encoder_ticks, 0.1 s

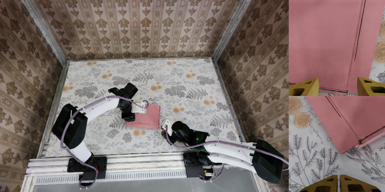R joints 55 50 9 -4 2 2, 148 -109 42, 44 55 -71, 78 -62 0, 0. L joints -39 97 67 -49 12 49, 242 65 82, 0 -27 -96, -100 -1 0, 35. Camera -146 25 935, 52 -3 -86, -5 -100 1
2674,2614,2148,2001,2073,2069,0,1604,3152,2812,1490,2183,2605,35

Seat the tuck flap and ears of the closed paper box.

2915,2679,2167,2018,2365,2360,0,1601,3220,2889,1453,2193,2436,34
